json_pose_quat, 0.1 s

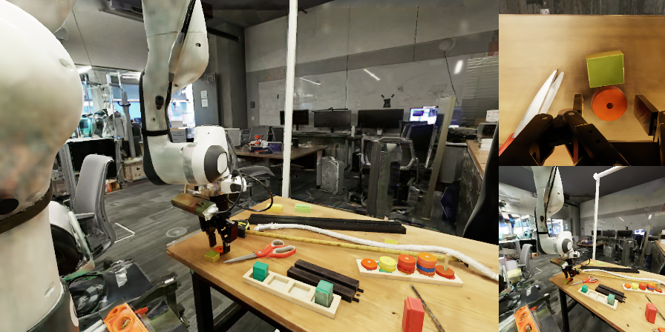R 403 259 22, 2 0 -100, -17 99 0, 50. Camera 65 -299 395, 62 76 -21, 77 -64 -3
{"arm": {"position": [0.403, 0.259, 0.022], "rotation": [0.010, -0.085, 0.996, 0.000], "gripper": 0.050}}

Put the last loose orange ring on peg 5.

{"arm": {"position": [0.406, 0.262, 0.016], "rotation": [0.012, -0.085, 0.996, 0.001]}}
